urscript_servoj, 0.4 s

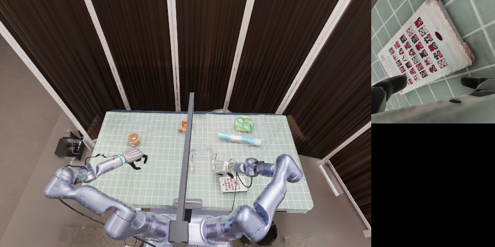R joints 55 -66 11 -95 40 2 -158, 337 -229 44, -24 -44 -86, 42 75 -50, 67, tips 3 89 124, -5 144 138, -12 84 79, -28 86 69, -45 90 61. L joints -32 -53 -6 -86 123 49 -34, 336 274 157, -29 -41 -87, 82 -57 -1, 32, tips -6 95 116, 11 125 142, 15 85 84, 32 86 77, 52 89 73. Camera -123 -15 1269, 56 4 -82, 5 -100 -2
servoj([0.9518, -1.1566, 0.1848, -1.6614, 0.7000, 0.0415, -2.7601]) # right
rq_move(75) # right
set_thumb([0.003, 0.089, 0.124]) # right
set_index([-0.005, 0.144, 0.138]) # right
set_middle([-0.012, 0.084, 0.079]) # right
set_ring([-0.028, 0.086, 0.069]) # right
set_little([-0.045, 0.090, 0.061]) # right
servoj([-0.5549, -0.9231, -0.1114, -1.4992, 2.1416, 0.8479, -0.6013]) # left
rq_move(167) # left
set_thumb([-0.006, 0.095, 0.116]) # left
set_index([0.011, 0.125, 0.142]) # left
set_middle([0.015, 0.085, 0.084]) # left
set_ring([0.032, 0.086, 0.077]) # left
set_little([0.052, 0.089, 0.073]) # left

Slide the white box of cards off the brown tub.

servoj([0.7751, -1.1751, 0.3220, -1.7938, 0.5993, 0.1800, -2.8039]) # right
rq_move(56) # right
rq_move(150) # left
set_index([0.011, 0.124, 0.142]) # left
